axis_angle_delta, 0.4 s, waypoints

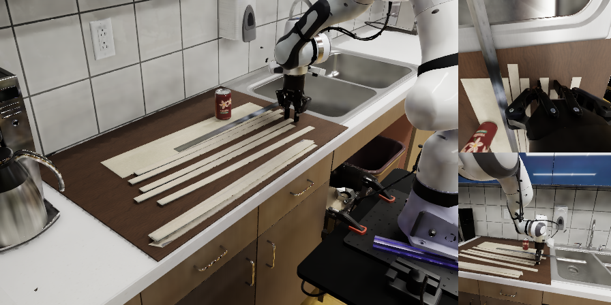R 573 -275 210, -2 0 -100, -100 9 2, 38. Camera -171 959 881, 56 -67 -50, -77 -64 0

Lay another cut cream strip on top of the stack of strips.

position: 0.7 -0.1 -0.6; rotation: -0.40 -0.91 -0.12 1.0; gripper: 3.8
